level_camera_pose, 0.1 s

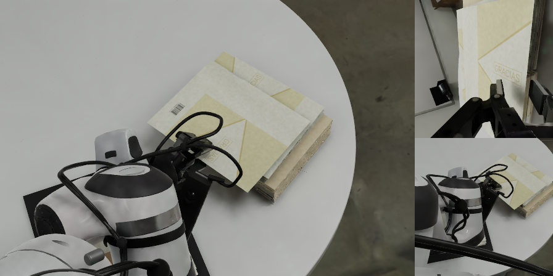R -9 954 590, 56 52 64, -34 85 -40, 36. Camera 1032, 0 84 55, 100 0 0
R498738398556552564466585460036

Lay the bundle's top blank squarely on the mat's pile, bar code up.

R497740400555550567468587461036
